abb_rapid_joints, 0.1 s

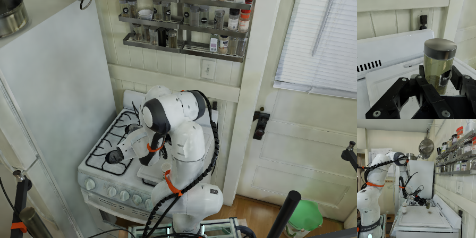R joints -7 17 35 -143 -97 98 -26, 515 4 153, 59 -78 -21, -80 -60 0, 43. Camera -558 76 1236, 73 -6 -68, -8 -100 0
MoveAbsJ [-7.1,17.0,35.0,-142.9,-97.3,97.6,-25.6], vmax, fine, tool0;
g_MoveTo 42.8;

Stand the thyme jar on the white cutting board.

MoveAbsJ [-6.2,20.9,33.9,-141.8,-99.7,95.9,-23.5], vmax, fine, tool0;
g_MoveTo 3.5;
